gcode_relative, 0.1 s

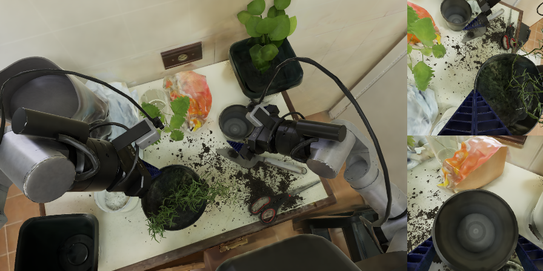R 433 -156 39, 61 51 -61, 64 -77 -1, 103. L 339 85 203, -2 -55 -83, -94 -28 21, 3. Camera 179 33 840, 31 -10 -95, -31 -95 0

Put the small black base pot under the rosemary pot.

T1 G91 G1 X-0.1 Y-0.5 Z-0.7
T2 G91 G1 X0.0 Y0.0 Z0.0 A0.0 B0.0 C0.0 S0.0
